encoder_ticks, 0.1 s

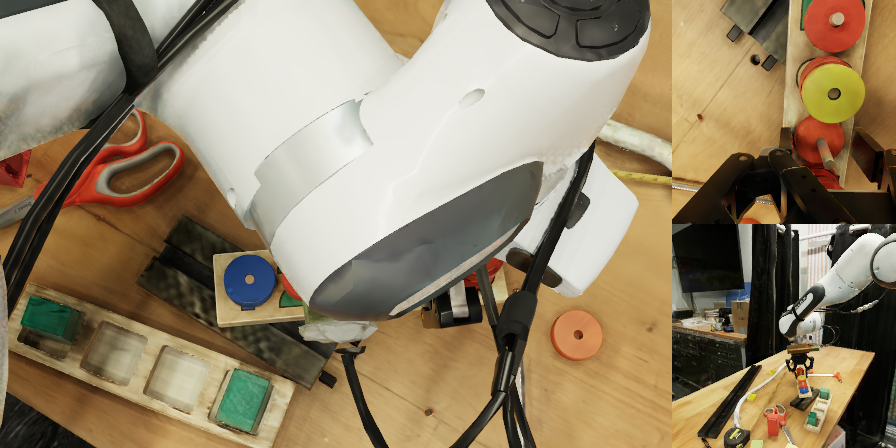R joints 10 27 -19 -104 10 123 28, 611 -86 37, -12 0 -99, 66 75 -8, 43. Camera 461 -134 677, 20 17 -96, 64 -76 0
2160,2360,1827,864,2157,3452,2366,43

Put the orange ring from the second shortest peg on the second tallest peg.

2161,2357,1827,862,2156,3449,2367,54
